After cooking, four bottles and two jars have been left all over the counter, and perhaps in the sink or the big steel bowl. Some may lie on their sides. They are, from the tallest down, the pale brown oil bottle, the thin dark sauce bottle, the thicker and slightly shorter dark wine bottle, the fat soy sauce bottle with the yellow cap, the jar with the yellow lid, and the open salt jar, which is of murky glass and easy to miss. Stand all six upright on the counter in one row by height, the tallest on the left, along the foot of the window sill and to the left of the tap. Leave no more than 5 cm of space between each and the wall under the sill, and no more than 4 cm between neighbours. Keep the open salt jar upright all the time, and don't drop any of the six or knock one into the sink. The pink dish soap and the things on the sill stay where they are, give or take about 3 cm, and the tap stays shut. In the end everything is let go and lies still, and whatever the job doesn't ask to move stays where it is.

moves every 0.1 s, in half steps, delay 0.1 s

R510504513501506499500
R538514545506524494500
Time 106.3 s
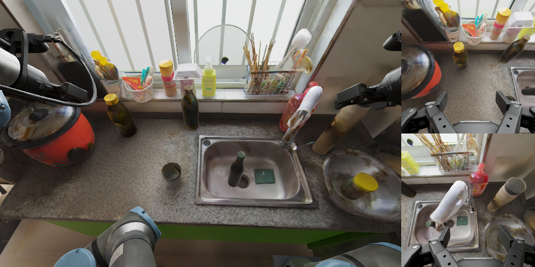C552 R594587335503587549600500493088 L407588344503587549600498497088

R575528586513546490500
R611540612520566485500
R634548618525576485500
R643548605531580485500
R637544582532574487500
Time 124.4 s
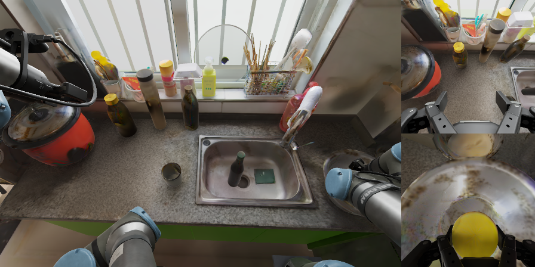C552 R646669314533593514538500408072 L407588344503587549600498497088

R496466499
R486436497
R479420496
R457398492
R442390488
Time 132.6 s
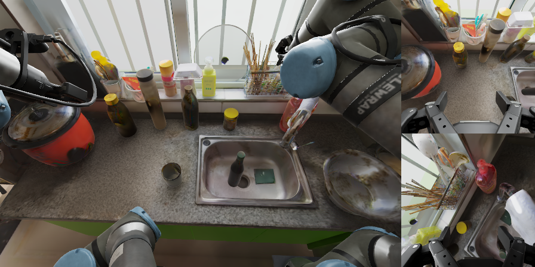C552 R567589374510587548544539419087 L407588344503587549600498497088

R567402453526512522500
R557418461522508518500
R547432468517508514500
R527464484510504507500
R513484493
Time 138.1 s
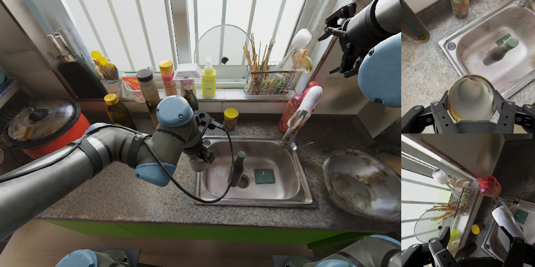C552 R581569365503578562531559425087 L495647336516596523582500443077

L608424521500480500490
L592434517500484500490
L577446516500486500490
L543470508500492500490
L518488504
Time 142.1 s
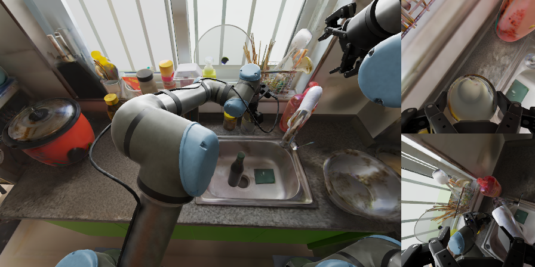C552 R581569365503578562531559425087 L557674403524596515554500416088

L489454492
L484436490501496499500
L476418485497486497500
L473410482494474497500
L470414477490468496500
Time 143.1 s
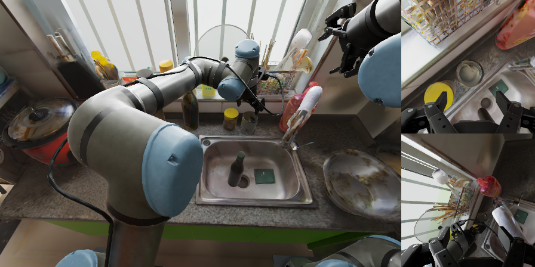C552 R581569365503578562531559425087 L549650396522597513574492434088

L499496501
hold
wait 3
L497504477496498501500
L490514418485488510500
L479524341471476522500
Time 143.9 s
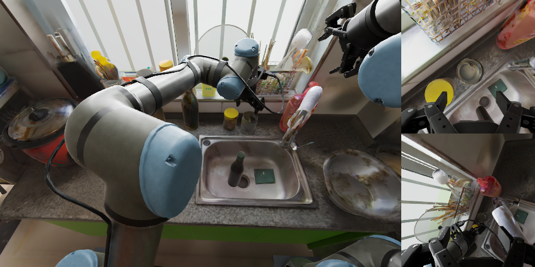C552 R581569365503578562531559425087 L548650393521597511576491436088

L462526283461468535500
L443522268461468540500
L438514293468472539500
L452506357481480526500
L478500434493490513500
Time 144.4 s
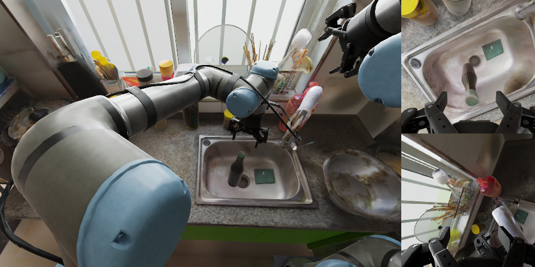C552 R581569365503578562531559425087 L538655349496599487590498456088

L494498483
hold
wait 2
L500510500
L499520499
L499530499500500500468
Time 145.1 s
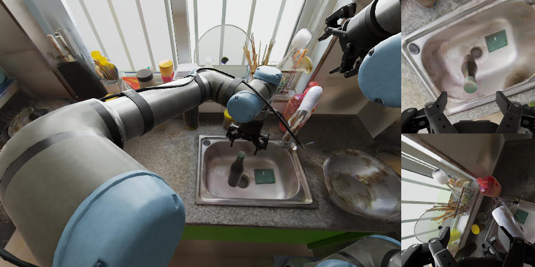C552 R581569365503578562531559425087 L536656344493599485591500458088

L497534497500500500468
L497536497500500500470
L497532497500500500487
L499526499
L499520499
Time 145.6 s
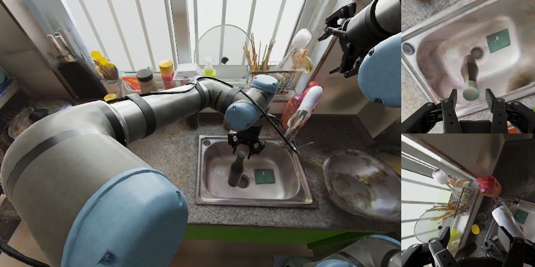C552 R581569365503578562531559425087 L535662344493599486591500458056

L499516499
L499510499
L500506500499500501460
L500504500499500501460
L500502500499500501460
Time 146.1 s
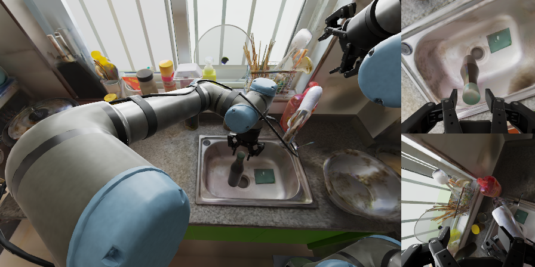C552 R581569365503578562531559425087 L535665344493599485591500458047

L500502500500500500462
L500500500500500500469
L500500500500500500469
L499484499500500500469
L499468499
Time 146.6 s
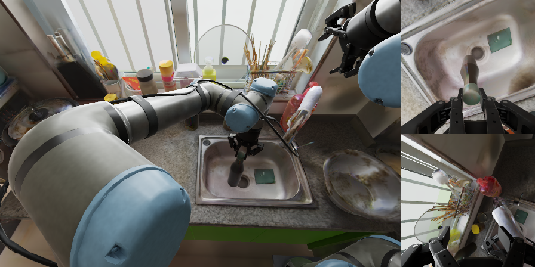C552 R581569365503578562531559425087 L535665344493599485591500458032

L494436503
L492414506
L475388512
L464378515
L448372522
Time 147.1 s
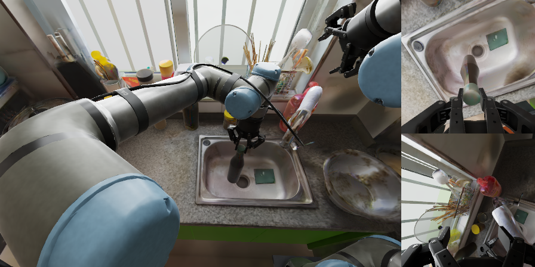C552 R581569365503578562531559425087 L532649344492598484591501458032

L440378522
L427386527
L420392528501502499490
L413400533501514499490
L407402533501524499490
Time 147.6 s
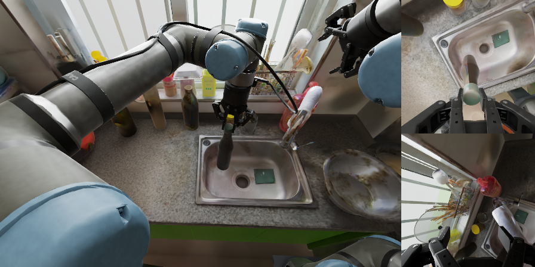C552 R581569365503578562531559425087 L517624350492599485591500457032

L417420528500526500490
L428434525500520500490
L462466513501510499490
L482482507
L500496500
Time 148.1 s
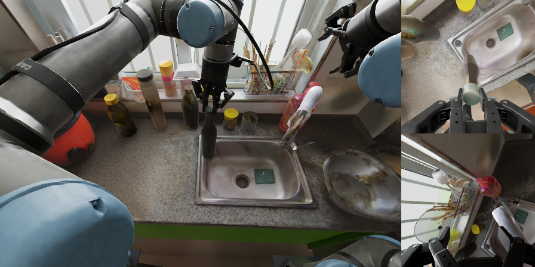C552 R581569365503578562531559425087 L502610355490599486583500445032

L500494500
L500496500
L500496500
hold
hold
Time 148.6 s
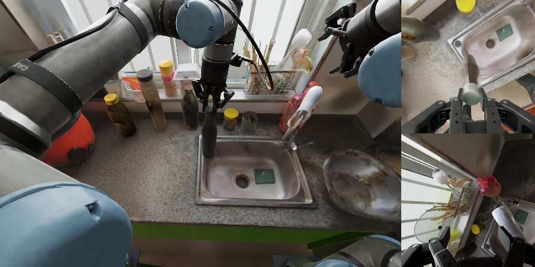C552 R581569365503578562531559425087 L502610355491599486583500445032

hold
L492500509500502500490
L471506536500508500490
L436512572500516500490
L403520604500522500490
L378524618500526500490
L361526621500528500490
L354526615500528500490
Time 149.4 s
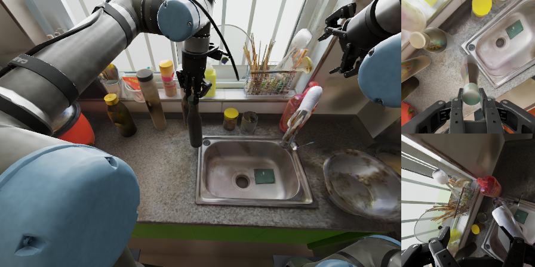C552 R581569365503578562531559425087 L484613373490599488575500434032

L360524596499526501490
L384520574499520501490
L423516545499514501490
L465508522
L492506506
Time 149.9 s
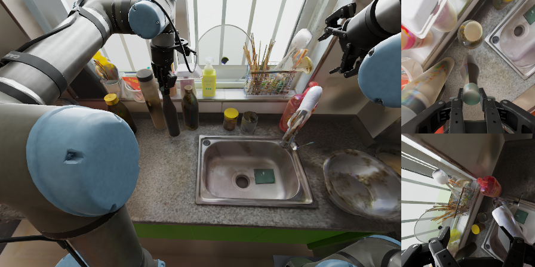C552 R581569365503578562531559425087 L459616391488599490563500422032

L499504501
L500504500
L500504500
L500504500
hold
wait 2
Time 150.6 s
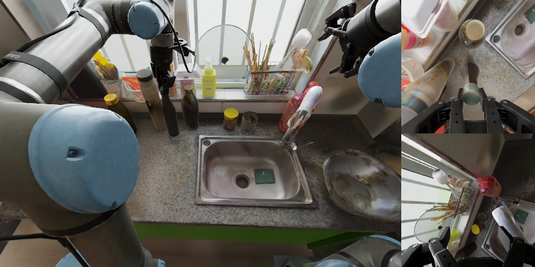C552 R581569365503578562531559425087 L458617391487599489563500422032

hold
L500504511
L500506523
L502508532
L502508532
L501508531
L499508530
L499508530
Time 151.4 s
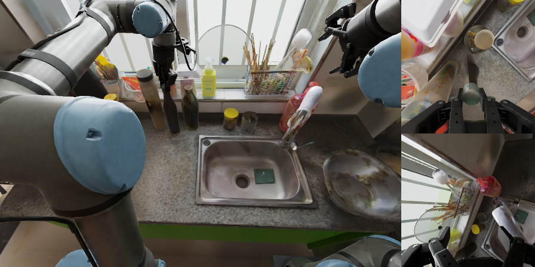C552 R581569365503578562531559425087 L459619398487599489563500422032

L499508533
L501508534
L501508531
L501512528
L499516527
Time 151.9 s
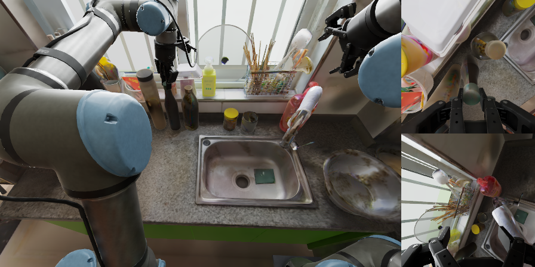C552 R581569365503578562531559425087 L459621405487599489563500422032

L500516525
L500512517
L500508508
L499504501500498500518
L500504500500498500518
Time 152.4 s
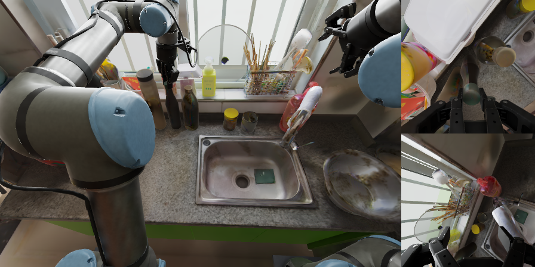C552 R581569365503578562531559425087 L459623408487599490563500422032

L499504499500498500518
L499504499500500500510
L500486500
L501468501504502499500
L503446500513506493500
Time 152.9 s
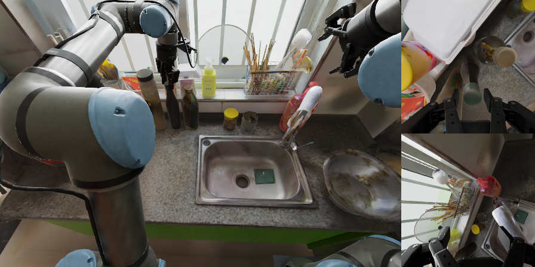C552 R581569365503578562531559425087 L459622408487599490563500422049

L503438494520510488500
L497418480529512481500
L489410468534514480500
L478406448536516477539
L472406437535516478539
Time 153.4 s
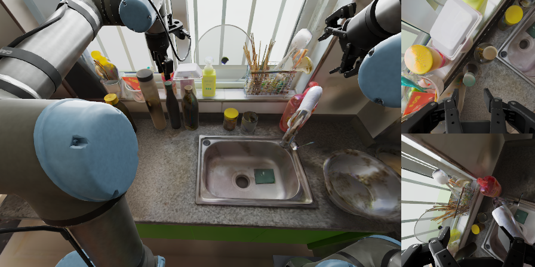C552 R581569365503578562531559425087 L459607405499600509557508418050

L468424433529514481537
L471438438525510485524
L482468464514506491512
L493484485507502496500
hold
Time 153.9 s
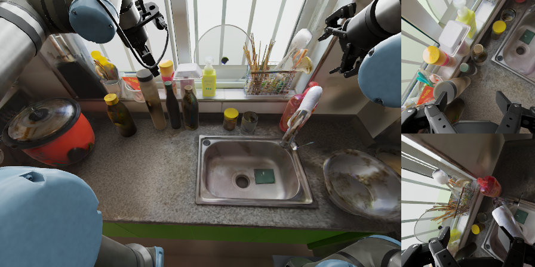C552 R581569365503578562531559425087 L453593393512595527551518416088

hold
hold
L485512507500494497500
L444538524503482489500
L386572540505464477500
L334598546511448469500
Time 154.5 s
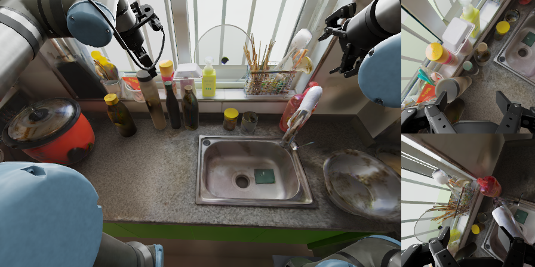C552 R581569365503578562531559425087 L447597396514595529557516419088

L301608533516438463500
L294608512518436461500
L307596492518442464500
L345574482515454473500
L399548481511470483500
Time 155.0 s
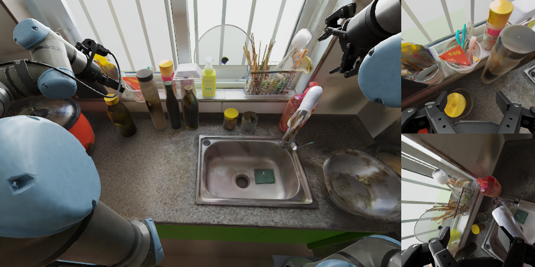C552 R581569365503578562531559425087 L405620400522585548589503454088

L456520488505486491500
L490504496
hold
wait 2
L501510504
L502520507
